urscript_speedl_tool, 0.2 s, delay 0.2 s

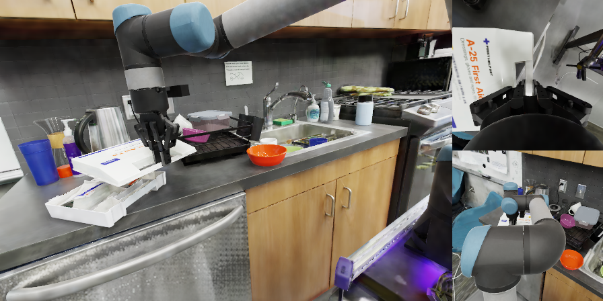R -165 154 478, 2 100 -1, 83 -2 -56, 18. Camera 287, -3 30 95, 100 9 0

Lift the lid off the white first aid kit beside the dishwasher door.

speedl(in_tool([0.030, 0.050, -0.001, -0.01, 0.00, 0.21]), a=5)
rq_move(255)
